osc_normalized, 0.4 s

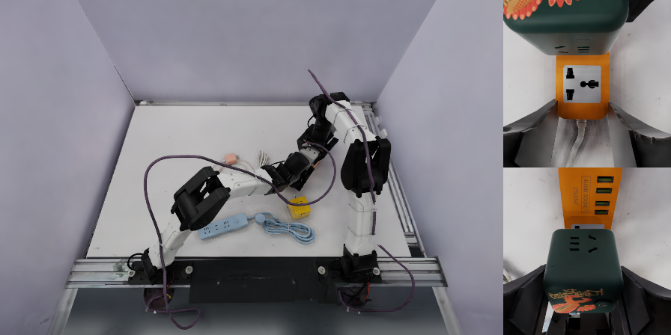R 401 -213 84, -3 -1 -100, -65 -76 3, 58. L 341 -167 35, 58 -51 -63, -66 -75 0, 49. Camera -112 12 853, 52 0 -86, -1 -100 0

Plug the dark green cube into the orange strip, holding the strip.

[-0.007, 0.001, -0.035, -0.001, 0.007, 0.000, 0.62, 0.000, 0.000, 0.000, 0.000, 0.000, 0.000, 0.82]
